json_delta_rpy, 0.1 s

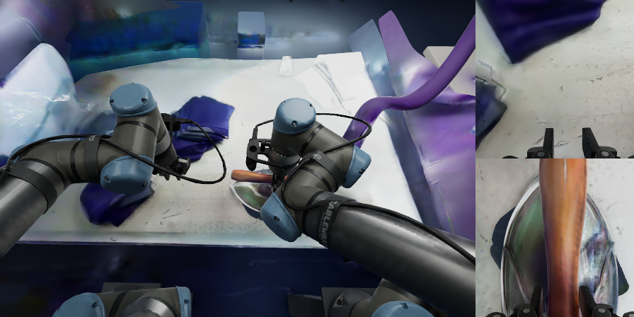R 362 -103 97, 1 0 -100, 99 -13 1, 38. L 360 205 126, -1 0 -100, 1 -100 0, 29. Camera 76 2 746, 49 2 -87, 2 -100 -1

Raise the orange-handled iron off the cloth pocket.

{"right": {"grip": 0.52}}
